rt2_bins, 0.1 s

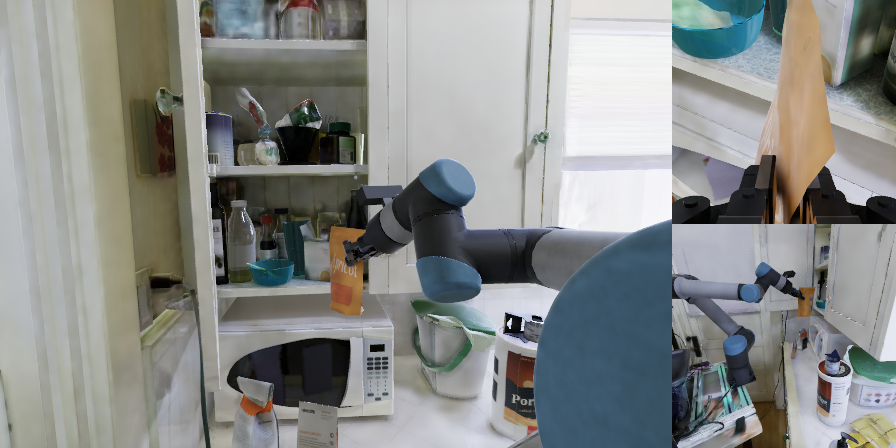R 429 22 458, 84 -1 -54, 0 -100 1, 10. Camera -148 424 609, 85 -52 -11, -53 -85 -1

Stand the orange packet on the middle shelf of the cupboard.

0 131 129 150 128 128 110 254
